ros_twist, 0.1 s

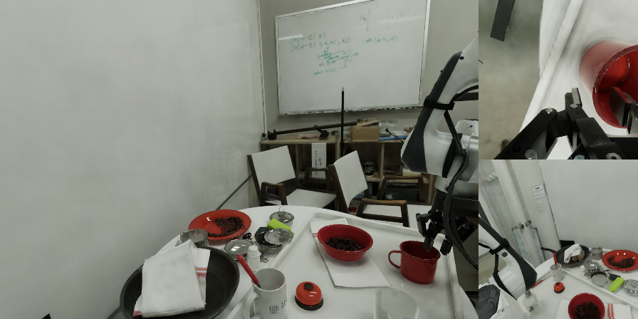R 326 -207 87, 15 5 -99, 91 39 16, 32. Camera 388 575 527, 57 -79 -24, -82 -57 -8

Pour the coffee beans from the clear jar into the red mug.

twist: {linear: {x: 0.052, y: 0.093, z: 0.095}, angular: {x: 0.41, y: 0.22, z: -0.20}}
gripper: {position: 0.032}
